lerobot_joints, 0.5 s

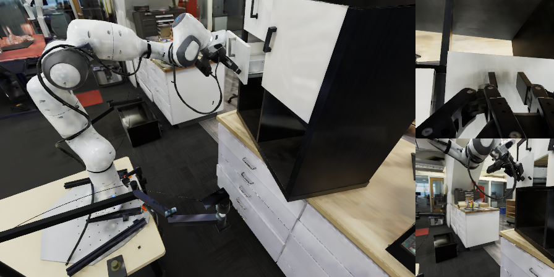R joints 19 -9 -21 -114 -16 156 18, 688 -36 583, 76 -10 -65, 15 99 3, 30. Camera 92 -775 919, 40 67 -62, 86 -51 -1
{"j1.pos": 19.5, "j2.pos": -9.3, "j3.pos": -21.2, "j4.pos": -114.5, "j5.pos": -16.2, "j6.pos": 155.9, "j7.pos": 17.8, "grip.pos": 34}

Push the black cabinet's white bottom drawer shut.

{"j1.pos": 17.1, "j2.pos": 10.3, "j3.pos": -23.7, "j4.pos": -92.0, "j5.pos": 3.2, "j6.pos": 152.4, "j7.pos": 1.5, "grip.pos": 34}
